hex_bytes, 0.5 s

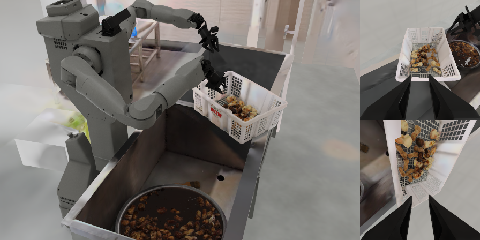R 226 917 1625, 54 80 25, 58 -57 58, 35. L 208 836 1947, 48 61 -63, -80 1 -60, 39. Camera 1149, 0 56 83, 100 0 0

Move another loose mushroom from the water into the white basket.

73B4747AF7C98617AA98F8008008008008008008DF
